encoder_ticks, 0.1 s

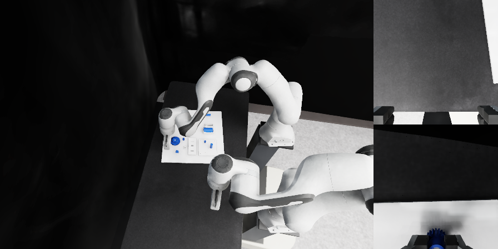R joints -9 49 24 -99 -32 142 71, 636 -90 28, 1 -2 -100, 14 -99 2, 15. L joints 0 -37 1 -159 0 119 46, 324 256 301, -4 0 -100, 0 -100 0, 78. Camera 400 562 1298, 10 -52 -85, -98 -18 0
1951,2608,2324,918,1685,3663,2858,15,2051,1625,2055,241,2053,3405,2567,78

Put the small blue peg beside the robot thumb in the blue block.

1951,2608,2324,919,1685,3662,2858,31,2051,1625,2055,241,2053,3405,2567,78
